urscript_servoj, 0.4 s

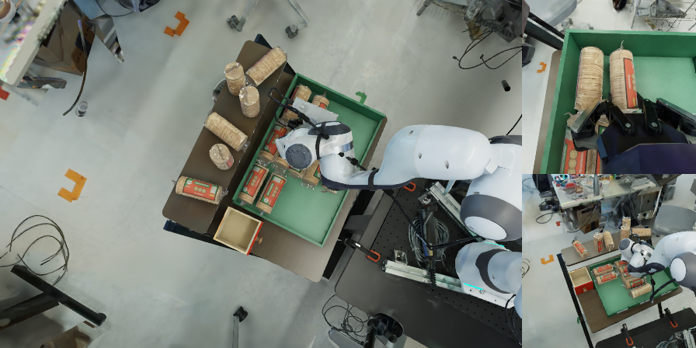R joints -16 49 15 -93 -62 130 -57, 675 -121 41, 6 -52 -86, -99 -13 1, 55. Camera 655 237 1225, 6 -11 -99, -85 -52 0
servoj([-0.2719, 0.8580, 0.2701, -1.6302, -1.0755, 2.2733, -0.9911])
rq_move(98)

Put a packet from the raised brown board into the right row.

servoj([-0.2410, 0.8886, 0.2517, -1.5688, -1.0975, 2.2414, -0.9798])
rq_move(210)
